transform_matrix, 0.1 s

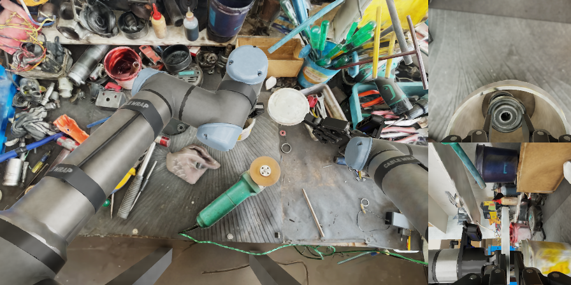R 551 -267 145, 51 86 0, -1 0 -100, 13. L 570 -78 77, 2 -2 -100, 10 -99 2, 37. Camera 305 -19 793, 26 1 -97, 3 -100 0
right matrix: 0.858 -0.006 0.514 0.551 -0.514 0.000 0.858 -0.267 -0.006 -1.000 -0.003 0.145; gripper: 0.013
left matrix: 0.995 0.097 0.021 0.570 0.098 -0.995 -0.022 -0.078 0.019 0.024 -1.000 0.077; gripper: 0.037

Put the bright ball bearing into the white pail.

right matrix: 0.858 -0.006 0.513 0.551 -0.513 0.000 0.858 -0.267 -0.006 -1.000 -0.003 0.145; gripper: 0.000
left matrix: 1.000 0.011 0.018 0.569 0.011 -1.000 -0.023 -0.068 0.018 0.024 -1.000 0.116; gripper: 0.024
